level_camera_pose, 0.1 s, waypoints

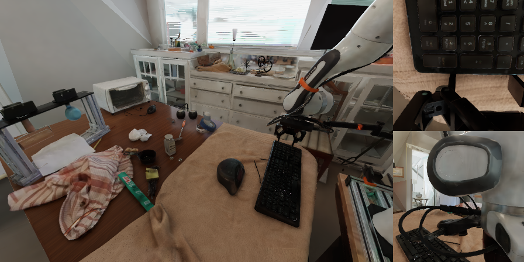R 486 520 706, 0 100 0, -86 0 52, 67. Camera 544, 0 53 85, 100 0 0
R622630426500600500414500552067

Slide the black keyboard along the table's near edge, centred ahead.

R618630417500600500414500551068
